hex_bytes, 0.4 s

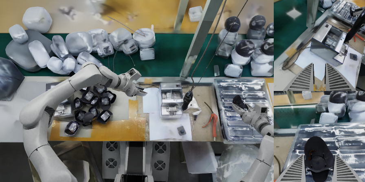R 636 1164 413, -5 68 73, 100 6 1, 75. L 42 1051 456, 56 81 14, 50 -20 -84, 29. Camera 1263, 0 92 40, 100 0 0

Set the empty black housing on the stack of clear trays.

7F98197FD7FC7E87FC309800800800800800800BE3
